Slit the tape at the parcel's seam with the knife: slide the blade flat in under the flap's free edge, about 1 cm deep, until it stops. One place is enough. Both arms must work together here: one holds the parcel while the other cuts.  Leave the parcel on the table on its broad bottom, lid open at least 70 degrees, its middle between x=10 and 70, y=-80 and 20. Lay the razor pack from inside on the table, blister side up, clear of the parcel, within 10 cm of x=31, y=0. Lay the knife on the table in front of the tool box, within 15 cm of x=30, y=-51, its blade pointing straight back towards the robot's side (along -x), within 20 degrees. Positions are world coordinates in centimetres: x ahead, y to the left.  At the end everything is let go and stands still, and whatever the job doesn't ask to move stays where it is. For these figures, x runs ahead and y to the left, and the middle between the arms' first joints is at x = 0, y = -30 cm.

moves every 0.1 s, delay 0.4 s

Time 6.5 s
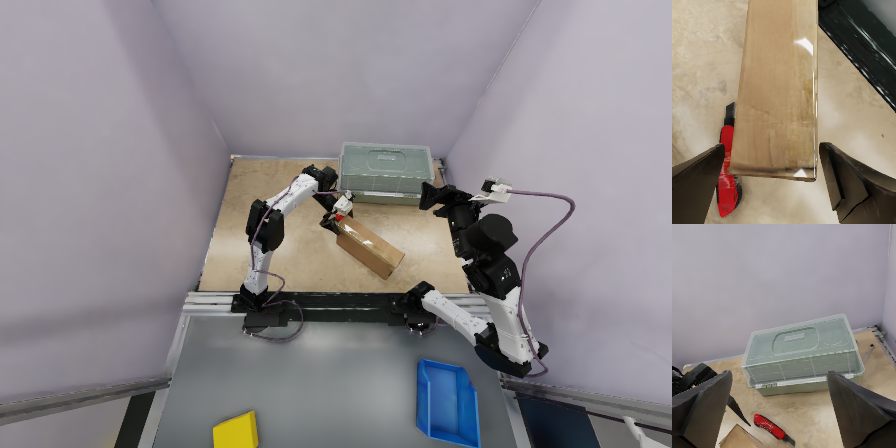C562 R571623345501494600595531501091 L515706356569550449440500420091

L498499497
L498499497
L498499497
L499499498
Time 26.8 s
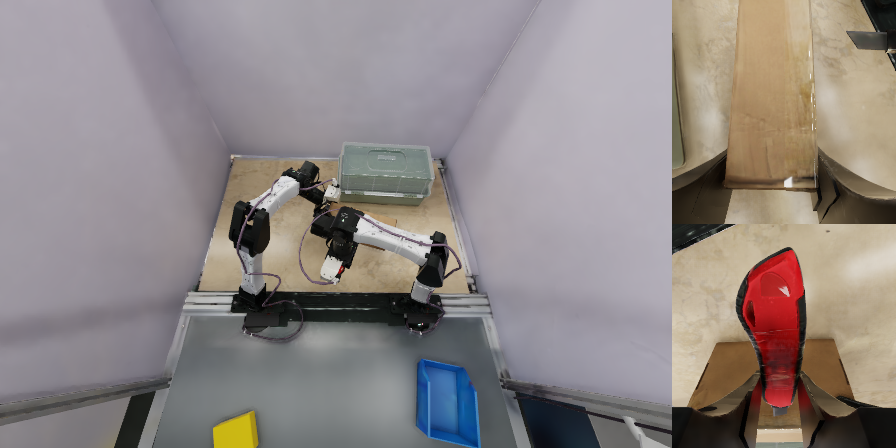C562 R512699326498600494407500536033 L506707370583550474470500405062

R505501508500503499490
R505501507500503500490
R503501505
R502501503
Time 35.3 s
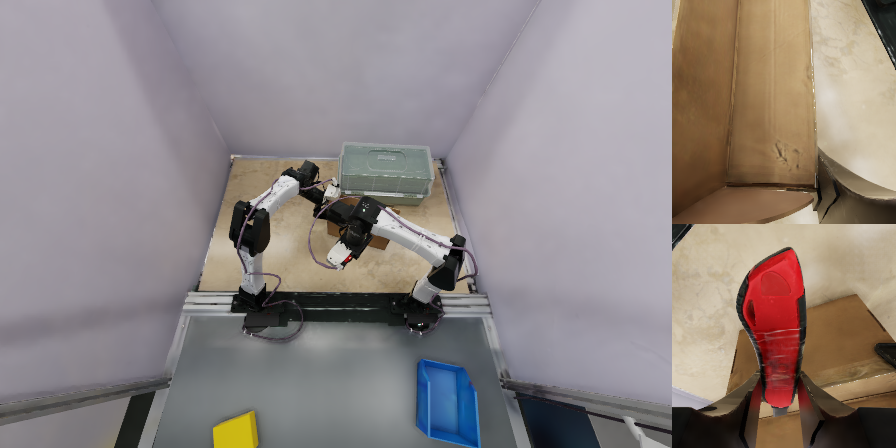C562 R524693333493600501422494562033 L505706370582550474470499404062

R548505477491526498490 L479492531501490498490
R551509475490529497490 L479492532501490498490
R551508475490531498490 L478491533501489498490
R545508474491532499490 L485491524501492498490
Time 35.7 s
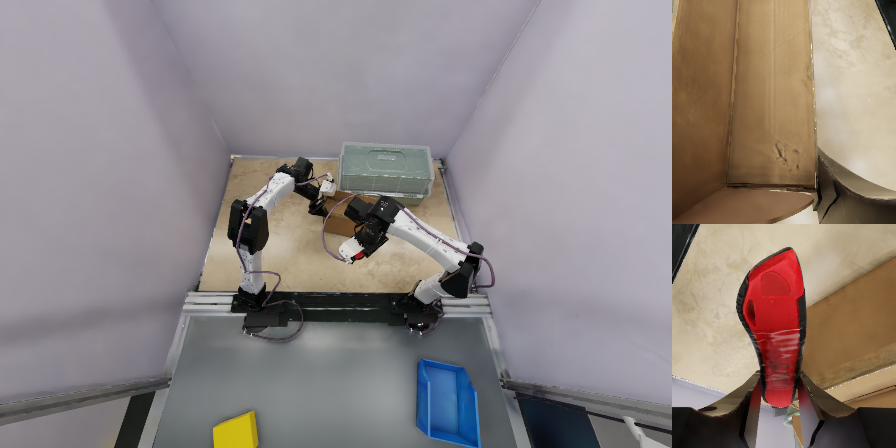C562 R536693333493600503436493577033 L500706375583551479477498403062

R541509474490532499490 L492491515501495498490
R537509474490532499490 L498490508505497497490
R534509475490532499490 L500490504510498496490
R532510474490532500490 L500489502517498495490
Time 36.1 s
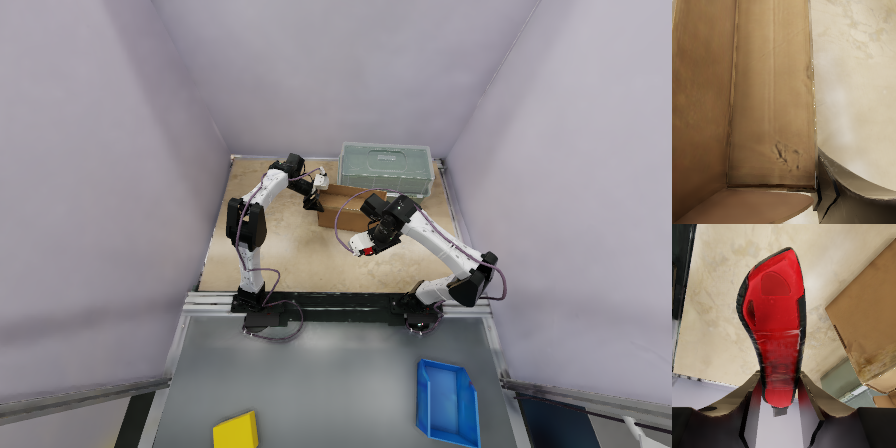C562 R548693333493600505457492590033 L493707383584552486485498401062

R532510474490532500490 L499489500525498494490
R531510473491532501490 L500490501530498494490
R530510474491532501490 L500493504534498494490
R528510473491532502490 L501497505536498495490
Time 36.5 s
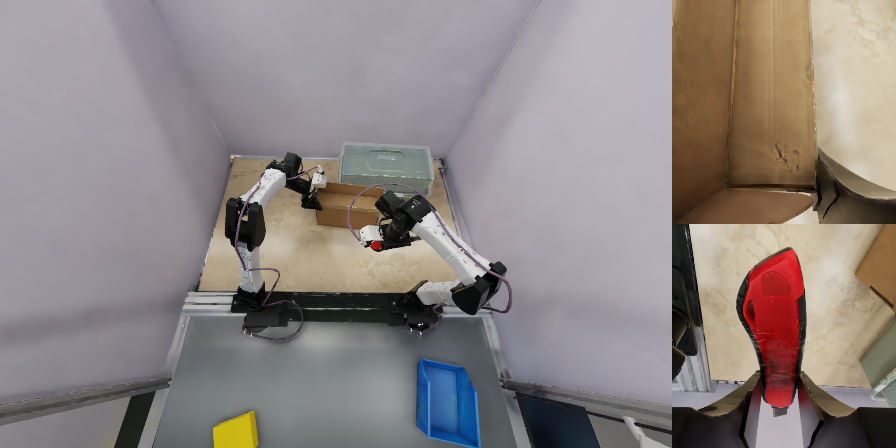C562 R558694333494600506485493599033 L492707384585552489487500401062

R527510474491532502490 L501502504539498495490
R525511475491531502490 L501507501541498496490
R523511476491531503490 L498511498541497496490
R519514478491531503490 L497516497541496498490
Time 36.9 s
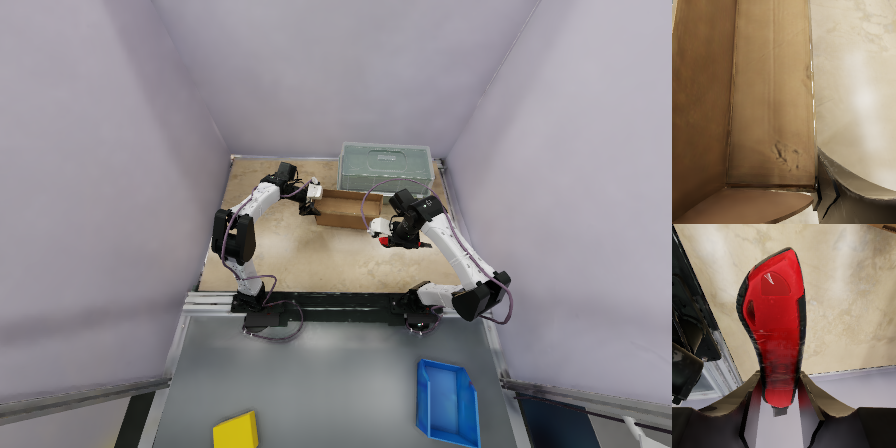C562 R566695332495600508514493599033 L490706377588548498488518402062

R516517480492531504490 L495520494539495498490
R511521484492531504490 L494523492536493499490
R508523488493531504490 L492523490533493498490
R504527493493532505490 L492525489531492498490
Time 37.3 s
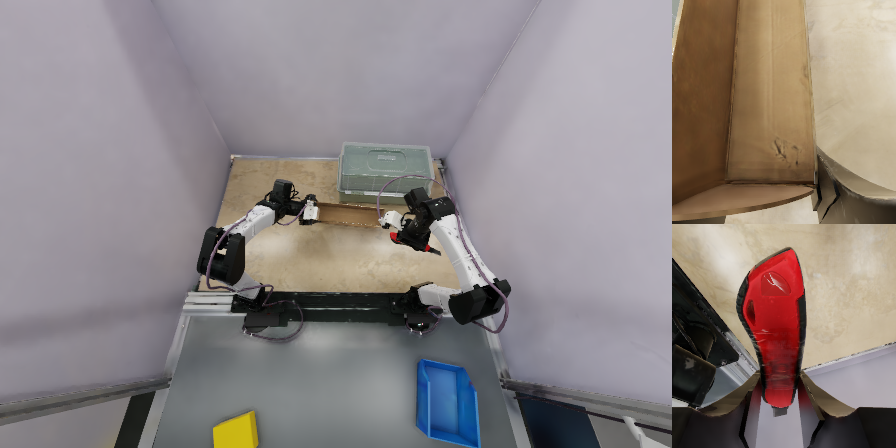C562 R575697332497600509542493591033 L491707370591540509488547413062

R501531497493532505490 L491526489529491498490
R498537501492533505490 L491523492525491498490
R494539505493533505490 L491517496521491498490
R492541508494533505490 L494513499515492502514
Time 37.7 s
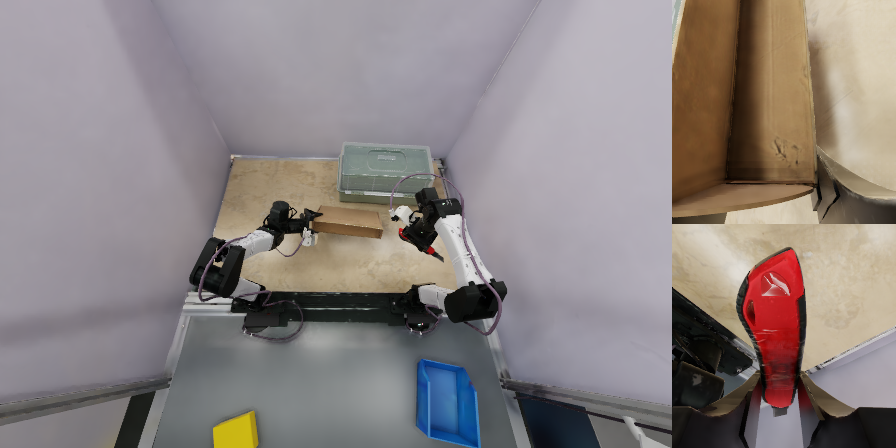C562 R581701333499599511565493576033 L491713363593530520490575435062

R491542510495534504490 L497511501512493507500
R490542510496535504490 L500511502511494512510
R490542511496535504490 L504507499513498514500
R490542511496535504490 L506505498514500515508
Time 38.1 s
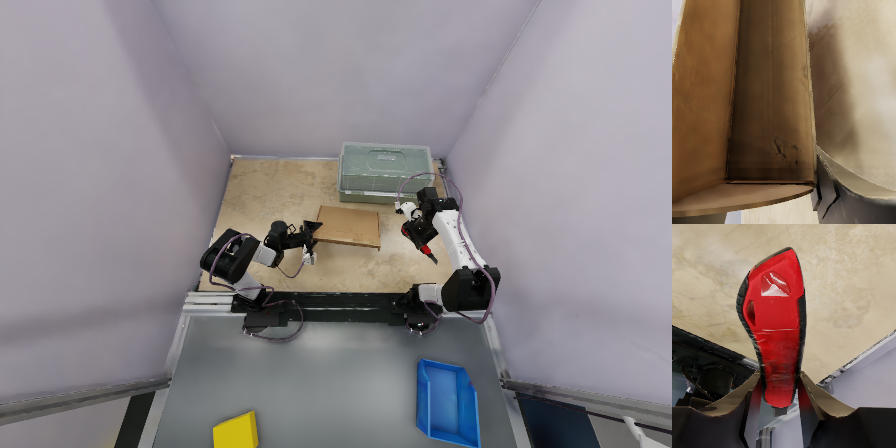C562 R582710339500600509583495556033 L491720357594521527493590457062

R491542511496536504490 L507502499515501515510
R491540508496533504490 L507500501515501513515
R492536504496530504490 L507498503514501511508
R492528498495524504490 L506493506513501507506
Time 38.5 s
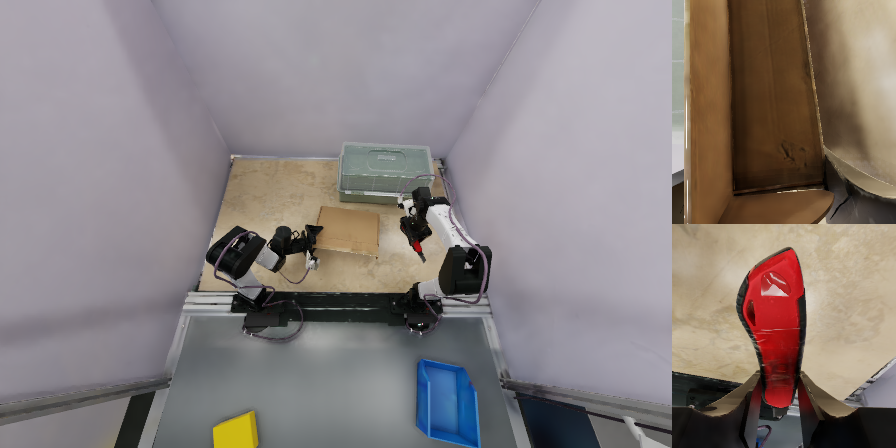C562 R581721347502600509595495531033 L491728356590531531482591461074

R493525491495517504490 L506489508512500505500
R493522485494512504490 L506487508511500503500
R494521481494508504490 L506488508509500502500
R495520479493507503490 L506488507508500501500
